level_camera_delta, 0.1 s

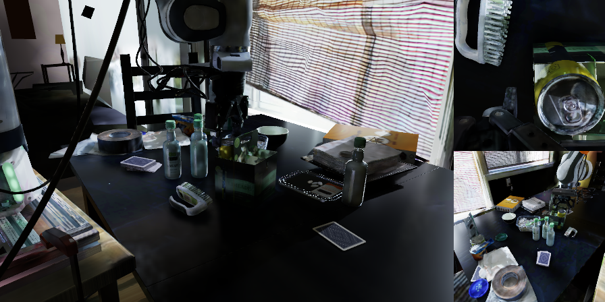R 1 243 765, -3 100 -1, 55 2 83, 79. Camera 391, 0 33 94, 100 0 0

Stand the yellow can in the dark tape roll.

R505513501500499498501
